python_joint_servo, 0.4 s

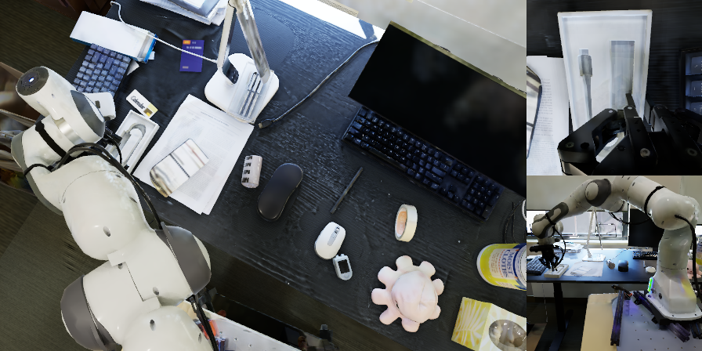R joints 46 65 13 -60 -16 119 68, 448 595 19, -4 -9 -99, 11 99 -10, 16. Camera 324 84 1044, 19 8 -98, 38 -93 -1
arm.servo_j([0.796, 1.141, 0.231, -1.047, -0.276, 2.072, 1.179])
arm.gripper.move(0.016)

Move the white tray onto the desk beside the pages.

arm.servo_j([0.803, 1.167, 0.231, -1.007, -0.276, 2.054, 1.178])
arm.gripper.move(0.030)
